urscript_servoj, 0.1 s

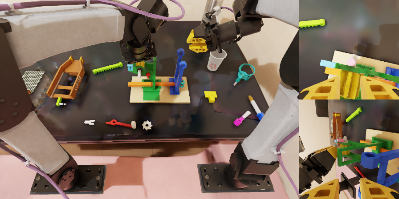R joints -5 106 89 -64 -62 3, 380 -134 213, 14 87 -47, 4 -48 -88, 20. L joints -38 98 80 -44 -23 -46, 364 44 172, 59 4 -81, 20 -97 10, 18. Camera -81 11 547, 57 -1 -82, -1 -100 0
servoj([-0.0842, 1.8526, 1.5613, -1.1233, -1.0790, 0.0600]) # right
rq_move(201) # right
servoj([-0.6692, 1.7028, 1.4017, -0.7761, -0.4096, -0.8055]) # left
rq_move(205) # left

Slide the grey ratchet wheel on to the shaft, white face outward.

servoj([-0.0929, 1.8526, 1.5772, -1.1995, -1.0753, 0.0196]) # right
rq_move(202) # right
servoj([-0.6312, 1.6124, 1.4326, -0.8776, -0.2572, -0.6958]) # left
rq_move(207) # left
